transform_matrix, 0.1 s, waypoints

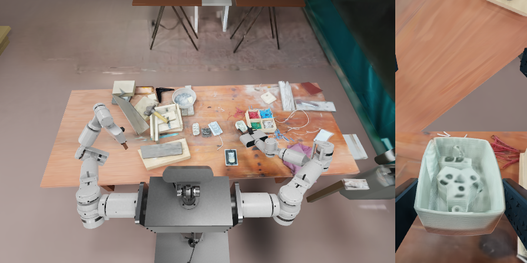R 595 -365 81, 82 31 -47, 35 -94 0, 56. L 408 426 227, -6 -2 -100, -66 -75 6, 94. Camera -165 -22 1336, 51 -1 -86, -1 -100 1
right matrix: 0.445 0.350 0.824 0.595 0.162 -0.937 0.311 -0.365 0.881 -0.005 -0.473 0.081; gripper: 0.056
left matrix: 0.745 -0.664 -0.065 0.408 -0.666 -0.746 -0.018 0.426 -0.036 0.057 -0.998 0.227; gripper: 0.094

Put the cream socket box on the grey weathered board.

right matrix: 0.445 0.345 0.827 0.591 0.164 -0.939 0.304 -0.359 0.881 0.001 -0.474 0.105; gripper: 0.015
